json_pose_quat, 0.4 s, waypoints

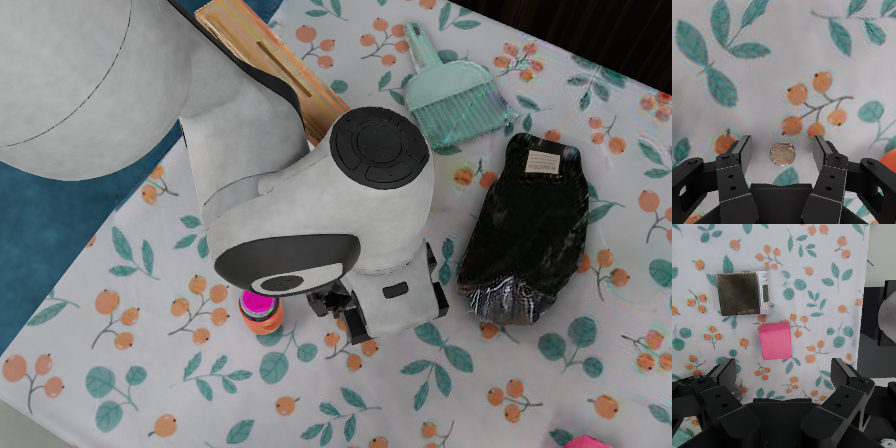R 321 -254 299, -2 3 -100, -100 3 3, 85. L 396 90 20, -1 -2 -100, -74 67 0, 55. Camera 171 -4 779, 35 21 -91, 50 -87 -1
{"right": {"position": [0.321, -0.254, 0.299], "rotation": [0.000, 0.697, -0.717, -0.018], "gripper": 0.085}, "left": {"position": [0.396, 0.090, 0.020], "rotation": [0.011, 0.405, -0.914, 0.006], "gripper": 0.055}}

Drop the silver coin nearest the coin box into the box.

{"left": {"position": [0.398, 0.094, 0.018], "rotation": [0.009, 0.405, -0.914, 0.003]}}
